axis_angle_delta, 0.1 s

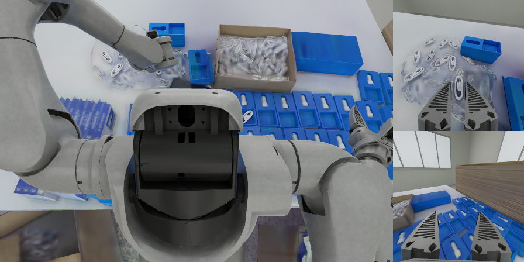R 251 -573 158, 75 -54 -38, -58 -81 0, 119. L 580 153 30, 57 21 -79, 34 -94 0, 43. Camera -115 -8 810, 44 -1 -90, 0 -100 1

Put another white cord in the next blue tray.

right position: 0.0 0.0 0.0; rotation: 0.28 0.71 0.65 0.1
left position: 0.1 0.0 -0.6; rotation: -0.22 -0.94 0.27 0.4; gripper: 4.4
